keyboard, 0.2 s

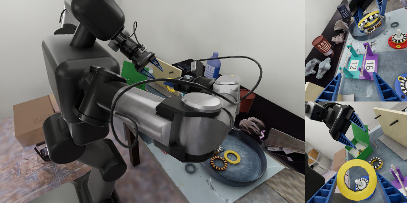R 80 439 674, -57 34 75, 77 53 35, 64. L 22 451 804, 73 40 -56, -68 37 -63, 53. Camera 659, 0 62 79, 100 0 0

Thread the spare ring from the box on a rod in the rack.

R> d4 s10 l2 x10 L> d6 f3 s5 i1 j3 x1
